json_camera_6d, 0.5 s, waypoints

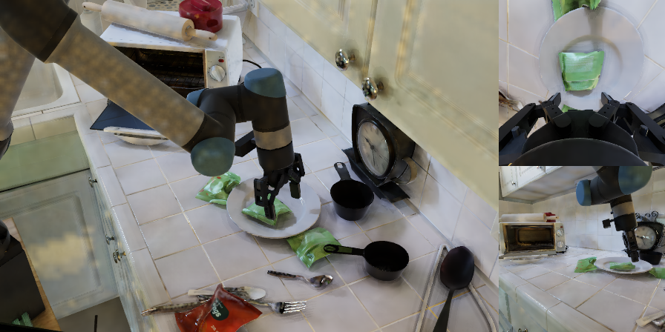R 74 85 1256, 16 87 46, 62 -45 65, 85. Camera 903, -1 -78 -62
{"arm": {"position": [0.074, 0.085, 1.256], "rotation": [-0.771, -0.181, 0.610, 0.616, -0.451, 0.645], "gripper": 0.085}}

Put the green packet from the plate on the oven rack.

{"arm": {"position": [0.068, 0.107, 1.278], "rotation": [-0.775, -0.243, 0.583, 0.623, -0.446, 0.643], "gripper": 0.085}}
